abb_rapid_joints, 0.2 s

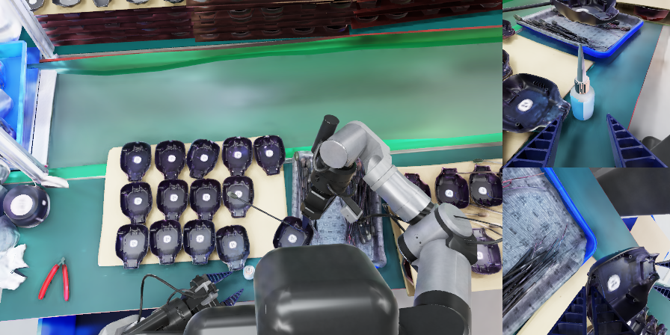R joints -54 -35 37 -79 -81 104 86, 300 -104 124, -46 20 -86, -64 59 48, 8. L joints 3 65 -64 -110 37 -21 107, 177 93 60, 46 -80 -37, -87 -50 1, 51. Camera 59 56 1223, 35 -2 -94, -8 -100 0
T_ROB_R: MoveAbsJ [-53.7,-35.1,37.5,-79.4,-80.7,104.1,85.9], vmax, fine, tool0;
T_ROB_R: g_MoveTo 7.8;
T_ROB_L: MoveAbsJ [2.8,65.2,-64.2,-110.1,37.4,-21.3,107.0], vmax, fine, tool0;
T_ROB_L: g_MoveTo 51.2;

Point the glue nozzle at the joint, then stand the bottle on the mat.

T_ROB_R: MoveAbsJ [-59.2,-35.0,42.6,-73.9,-83.7,104.8,78.7], vmax, fine, tool0;
T_ROB_R: g_MoveTo 0.0;
T_ROB_L: MoveAbsJ [2.7,65.2,-64.2,-110.0,37.4,-21.3,107.0], vmax, fine, tool0;
T_ROB_L: g_MoveTo 51.7;
